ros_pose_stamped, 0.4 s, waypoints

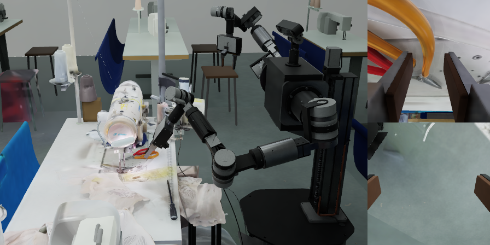R 290 -504 210, 1 -2 -100, 66 -75 2, 74. L 728 247 28, 57 -4 -82, 7 100 -1, 24. Base. Head 16 36. Camera 663 1980 830, -5 -93 -36, -100 5 0
right_pose: {position: {x: 0.2895, y: -0.5041, z: 0.2098}, orientation: {x: 0.935, y: 0.354, z: 0.001, w: 0.008}}
right_gripper: {position: 0.0740}
left_pose: {position: {x: 0.7282, y: 0.2467, z: 0.0275}, orientation: {x: 0.031, y: 0.953, z: -0.013, w: 0.301}}
left_gripper: {position: 0.0235}
base: {forward: 0.0000, left: 0.0000, turn_left: 0.000}
head: {pan: 0.278, tilt: 0.620}

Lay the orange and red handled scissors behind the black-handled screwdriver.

left_pose: {position: {x: 0.7324, y: 0.2464, z: 0.0217}, orientation: {x: 0.031, y: 0.953, z: -0.013, w: 0.301}}
left_gripper: {position: 0.0227}
head: {pan: 0.277, tilt: 0.621}
